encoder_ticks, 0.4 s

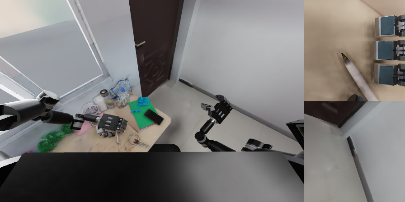R joints 106 -69 -126 -35 95 -93 -14, 533 -471 96, 64 18 -75, -21 98 6, 114, tips -112 -40 144, -162 -174 130, -136 -195 131, -109 -214 123. L joints -130 -49 35 41 151 -82 -13, 318 276 12, 1 3 -100, 44 -90 -2, 32, tips -110 68 129, -102 104 129, -78 123 128, -56 143 122. Torso joints 13. Base. Camera 43 -1 819, 59 1 -81, 0 -100 -1
3250,1263,619,1654,3127,991,1885,114,-112,-40,144,-162,-174,130,-136,-195,131,-109,-214,123,572,1489,2449,2513,3767,1116,1902,32,-110,68,129,-102,104,129,-78,123,128,-56,143,122,13,0,0,2048

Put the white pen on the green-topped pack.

3250,1263,619,1654,3127,991,1885,114,-112,-40,144,-162,-174,130,-136,-195,131,-109,-214,123,586,1465,2451,2472,3757,1100,1899,18,-110,71,127,-93,93,122,-70,112,123,-48,131,116,13,0,0,2048
